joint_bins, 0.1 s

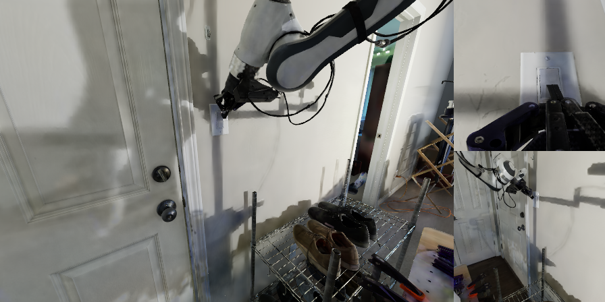R joints -16 -4 36 -119 -36 154 54, 653 206 451, 70 -7 -71, 10 100 0, 0. Camera 144 554 476, 79 -55 -26, -58 -82 -4

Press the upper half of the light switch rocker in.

128 129 128 129 127 128 128 0
